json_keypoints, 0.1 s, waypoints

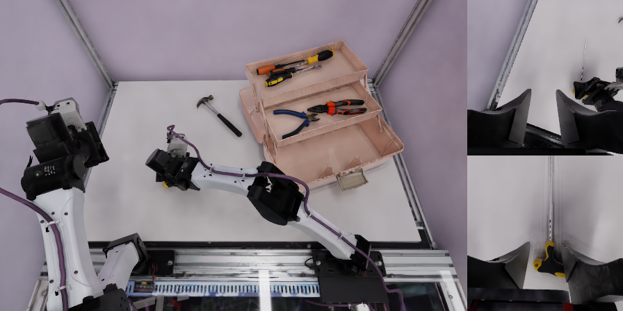R 298 256 28, 64 37 -68, 17 -92 -34, 52. L 238 395 267, 74 27 -62, 34 -94 0, 41. Camera -126 11 858, 51 2 -86, 1 -100 -2
{"right": {"points": [221.9, 211.4, 108.9, 291.9, 289.1, 39.9, 304.4, 222.7, 15.3]}, "left": {"points": [148.9, 363.0, 341.5, 248.0, 366.5, 267.4, 227.3, 423.8, 267.5]}}

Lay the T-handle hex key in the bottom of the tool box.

{"right": {"points": [222.7, 209.2, 104.8, 290.5, 287.3, 34.1, 303.7, 221.0, 9.9]}, "left": {"points": [148.6, 362.4, 340.7, 247.5, 366.7, 266.5, 226.7, 423.2, 266.5]}}
